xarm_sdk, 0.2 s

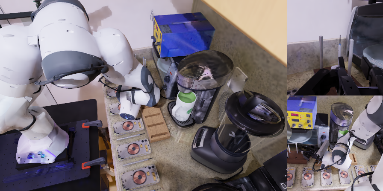R 499 302 111, 42 91 2, 91 -42 0, 31. Camera 324 -455 749, 15 65 -75, 97 -23 0
arm.set_servo_cartesian([499.1, 301.7, 110.6, 10.1, -89.1, -124.7])
arm.set_gripper_position(313)

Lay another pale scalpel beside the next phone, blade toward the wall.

arm.set_servo_cartesian([513.8, 324.9, 105.1, 17.8, -89.7, -132.5])
arm.set_gripper_position(311)
